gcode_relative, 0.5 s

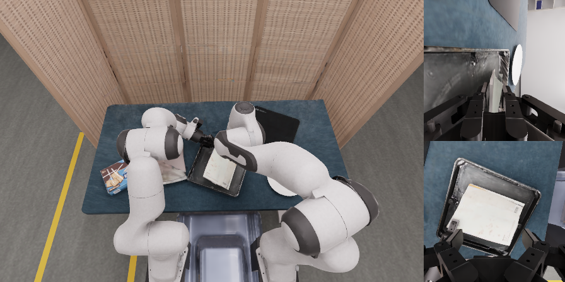R 407 -36 237, -1 9 -100, -100 -5 0, 85. L 522 32 73, -26 -86 -43, -11 -41 90, 18. Camera -126 28 1239, 50 2 -86, 3 -100 -1

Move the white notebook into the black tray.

T2 G91 G1 X1.1 Y2.3 Z-20.4 A12.6 B-4.3 C-0.6 S28.2
